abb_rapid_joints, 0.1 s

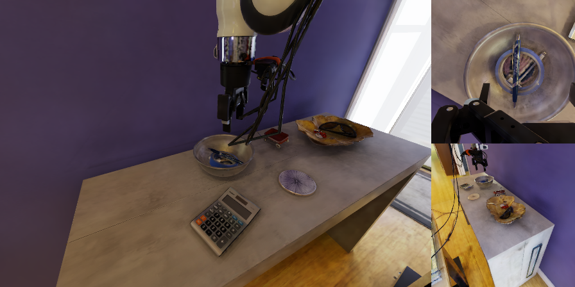R joints 43 45 -7 -79 6 124 5, 577 452 165, -1 0 -100, -52 86 1, 87. Camera 221 715 382, 74 -41 -53, -50 -86 -2
MoveAbsJ [43.3,45.0,-7.2,-78.9,5.8,123.5,4.5], vmax, fine, tool0;
g_MoveTo 87.0;

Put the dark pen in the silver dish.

MoveAbsJ [43.5,45.4,-7.6,-78.1,5.7,123.3,4.2], vmax, fine, tool0;
